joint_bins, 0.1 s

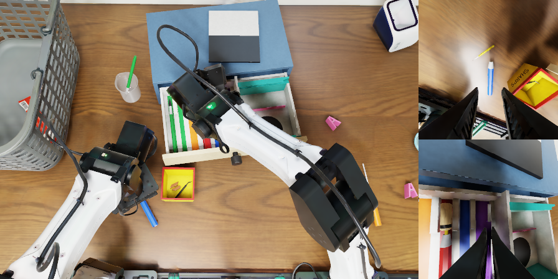R joints 42 120 91 -43 34 25, 403 -4 97, 57 -24 -79, 12 -92 37, 7. L joints -17 75 45 -58 -2 -48, 192 199 83, 3 3 -100, 52 -85 -1, 38. Camera 33 39 898, 33 0 -94, 0 -100 0

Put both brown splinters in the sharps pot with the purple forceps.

128 128 127 129 128 128 8 128 128 128 128 128 128 103
